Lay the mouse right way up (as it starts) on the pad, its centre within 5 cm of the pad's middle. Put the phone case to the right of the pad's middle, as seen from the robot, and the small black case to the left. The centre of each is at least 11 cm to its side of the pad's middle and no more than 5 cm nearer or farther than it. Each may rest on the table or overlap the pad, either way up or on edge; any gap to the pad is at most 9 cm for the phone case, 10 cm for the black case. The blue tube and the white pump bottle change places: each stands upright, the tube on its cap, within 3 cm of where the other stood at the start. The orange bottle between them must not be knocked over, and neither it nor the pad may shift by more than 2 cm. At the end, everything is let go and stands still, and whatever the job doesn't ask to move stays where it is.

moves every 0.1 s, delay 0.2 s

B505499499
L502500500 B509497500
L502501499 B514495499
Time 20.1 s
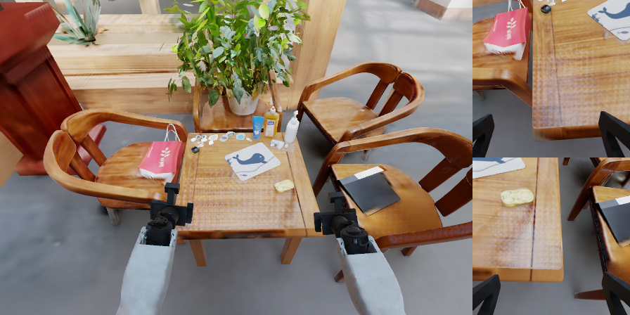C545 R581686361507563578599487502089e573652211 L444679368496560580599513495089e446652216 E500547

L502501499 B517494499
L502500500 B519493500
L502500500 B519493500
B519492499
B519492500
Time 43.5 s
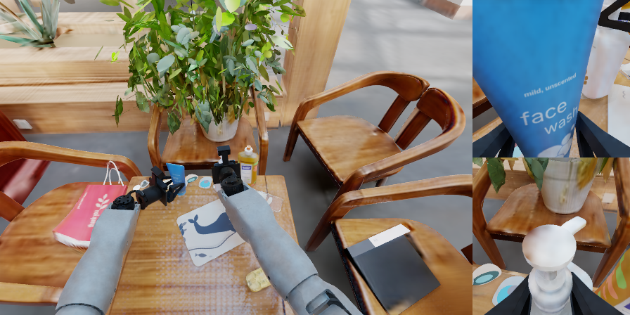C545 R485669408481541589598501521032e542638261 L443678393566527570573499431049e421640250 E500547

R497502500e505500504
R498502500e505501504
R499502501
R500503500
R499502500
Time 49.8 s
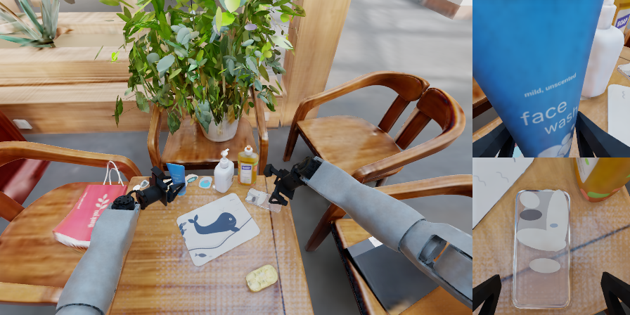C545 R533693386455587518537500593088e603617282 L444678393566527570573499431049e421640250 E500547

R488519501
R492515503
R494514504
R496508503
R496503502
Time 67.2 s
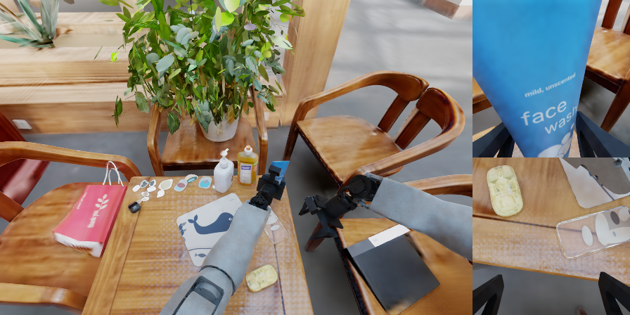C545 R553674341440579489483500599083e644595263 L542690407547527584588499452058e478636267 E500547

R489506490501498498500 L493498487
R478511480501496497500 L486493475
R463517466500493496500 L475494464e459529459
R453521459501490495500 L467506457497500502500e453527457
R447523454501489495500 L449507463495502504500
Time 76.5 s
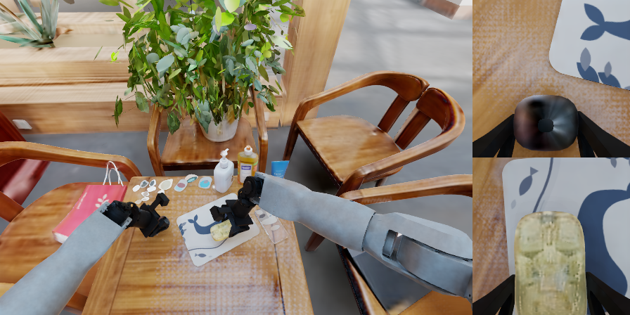C545 R488692350456587480460501592059e588614290 L430699359537587533566500425050e389625238 E500547

R480514521 L500513499
R487525515 L501509500
R490526505 L500505500
R495521500
R499517499
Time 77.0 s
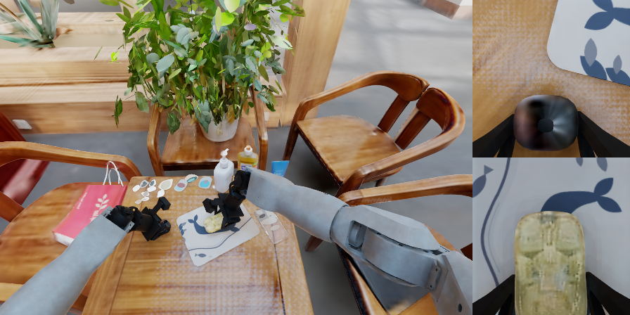C545 R481698360455587480460501592059e573614294 L430704359537587533567500426050e391626239 E500547

R500509500
R501503502
R501502502
R501502502
R501502502
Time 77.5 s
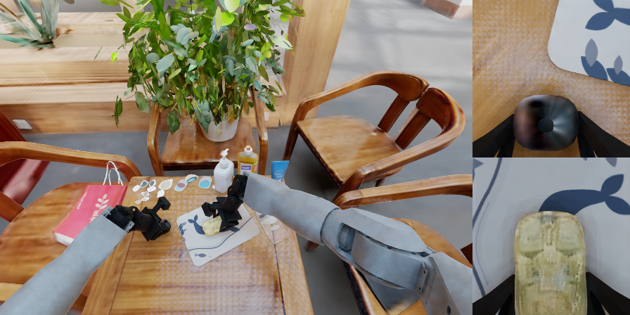C545 R480703359455587479460501591059e569615293 L430704359537587533567500426050e391626239 E500547

R501502502
R501502502
R501502501
R501502501
R501502500
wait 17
R500501501500500500516 L500501500500500500516
R500501501500500500516 L500501500500500500516
R500501501500500500512 L501501500500500500513
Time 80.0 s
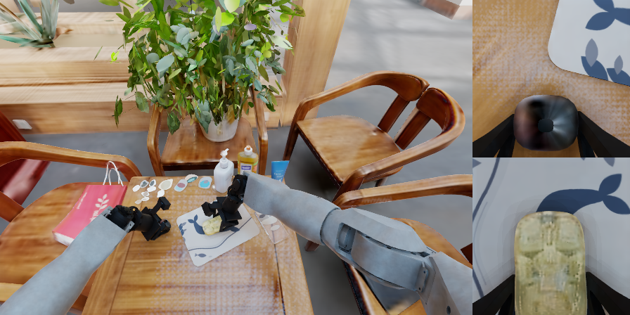C545 R480703360455587480460501592060e569615293 L430704359537587533567500426050e391626239 E500547

R498500499 L500502500
R504485501 L496488497
R509471504 L492475493
R514468495500504502505 L486464486502495499508
R516475498501507502505 L484478489502495499508
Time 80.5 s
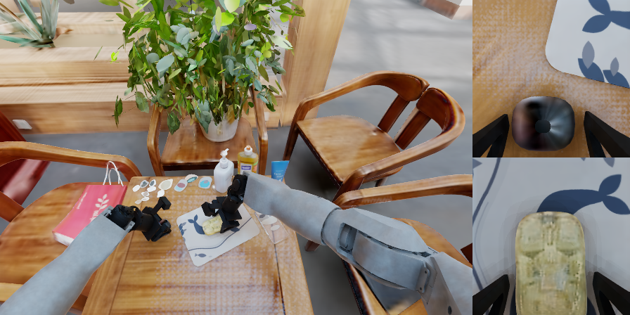C545 R480701359455587479459501591073e571615293 L431702359537587533566500425064e390626238 E500547

R520478488500508503500 L485483479502493499500
R514486487499506502500 L494493482500495499500
R509490471498508505505 L494488475503488497507
R509494473499511504505 L493494483503490498507
R508492457498512507500 L488486477506484496500e503507454
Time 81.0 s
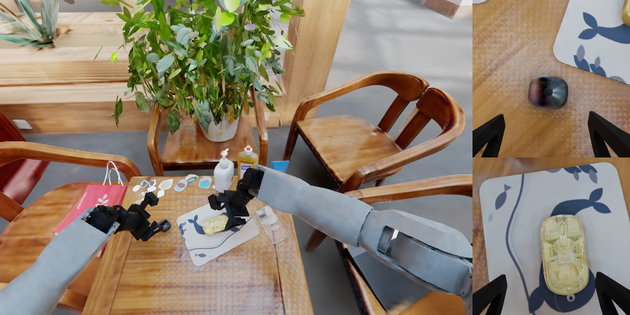C545 R486687356449585486470498595078e589615290 L425689354536584541574502433072e384623227 E500547

R512497467499511504500 L495497478503489497500
R514497462498511505500 L497495471504485496507e510510454
R512497468498511504500e527518463 L500498478502490497507
R507490463498511507500e525520458 L496493474504485495500e514511458
R507496463498511505500 L496495482503489497500
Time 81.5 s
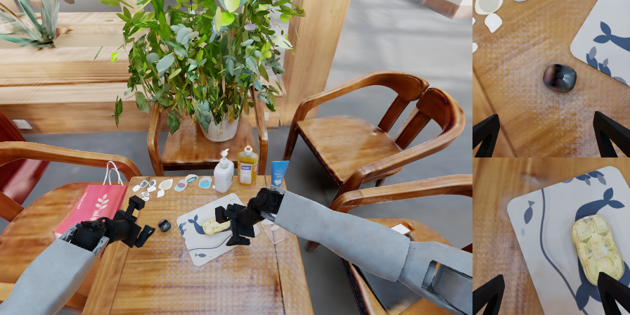C545 R489683340439579497491496600082e605621275 L420682348528578555587504450081e385625212 E500547

R511493448498515507507 L493490478506485496506e519511460
R515487437497520510507 L492489471507481494506
R515485438498521510505e532519422 L494489470507481494505
R515486438497520510500e528516421 L498495472505484494500e531513460
R512490450497515507500e521512438 L505502483502493496500
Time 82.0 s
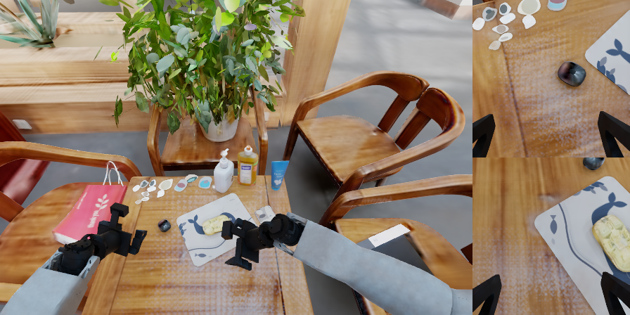C545 R491677324432572511513497599088e616629255 L413674341515570570597504475088e392629196 E500547

R509494463498510504500e514508456 L504503493
R506498476498505502500e509504474 L498498502
R502502489 L497498502
R502502502 L499499501
R501499504
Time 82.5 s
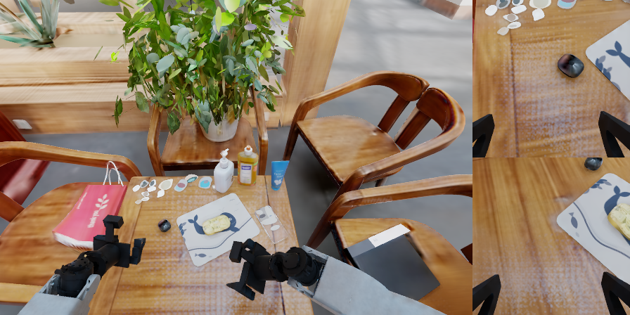C545 R494674309429567520528500596089e622632236 L415675334511568573599500485089e399632186 E500547

R500500502
hold
hold
hold
hold
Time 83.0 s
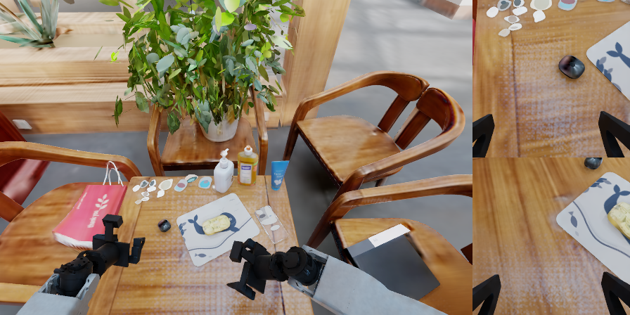C545 R494673310429567521528500596089e622632237 L414675334511568573599500485089e399632186 E500547

hold
hold
hold
hold
hold
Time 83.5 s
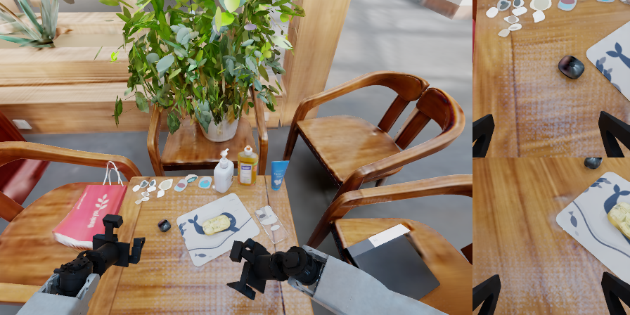C545 R494673310429567521528500596089e622632237 L414675334511568573599500485089e399632186 E500547

hold
hold
hold
hold
hold
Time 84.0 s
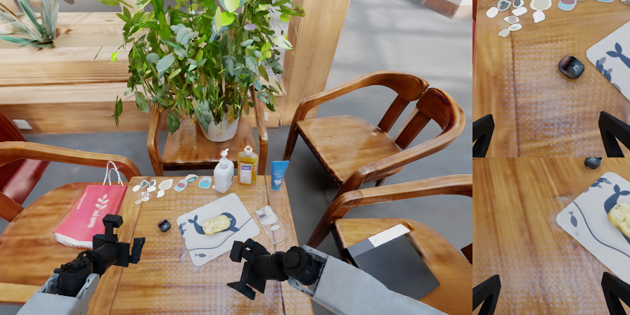C545 R494673310429567520528500596089e622632237 L414674334511568573599500485089e399632186 E500547

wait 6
L499502500
hold
hold
L500502500
L500502500
hold
L500502500
done
